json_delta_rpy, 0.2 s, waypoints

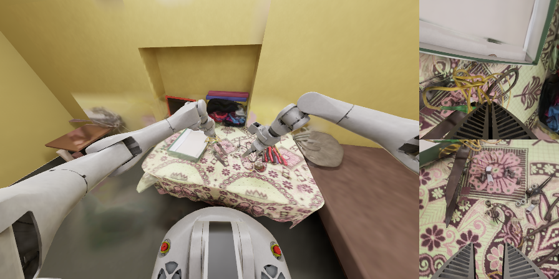R 546 -172 104, 32 26 -91, 61 -79 -1, 40. L 697 20 129, 51 -26 -82, 84 -4 54, 1. Base. Camera 46 26 617, 78 3 -62, 2 -100 -2

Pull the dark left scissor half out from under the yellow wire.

{"right": {"position": {"x": 13.0, "y": 9.0, "z": 14.3}, "rotation": {"roll": 0.3, "pitch": -1.2, "yaw": -0.7}, "grip": 0.33}, "left": {"position": {"x": -6.3, "y": 18.9, "z": 8.4}, "rotation": {"roll": -0.2, "pitch": 0.1, "yaw": -0.1}, "grip": 0.00}, "base": {"forward": -0.1, "left": 0.0, "turn_left": 0.0}}
